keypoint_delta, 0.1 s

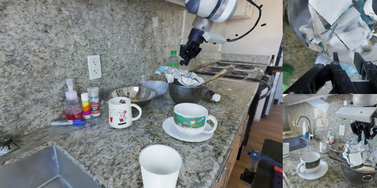R 215 123 815, -29 93 24, -80 -10 -59, 31. Camera 342, 0 33 94, 100 1 0

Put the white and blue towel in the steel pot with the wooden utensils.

R511467490498500498505501504
